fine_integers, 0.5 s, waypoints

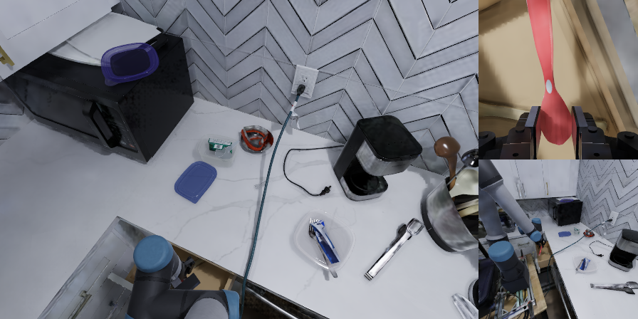R 229 244 -13, 0 0 -100, -91 42 0, 22. Camera 157 12 827, 53 24 -81, 41 -91 0
22899,24382,-1316,-16873,26490,-15,2191

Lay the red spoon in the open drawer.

23490,24387,-10646,-16879,26496,-26,0
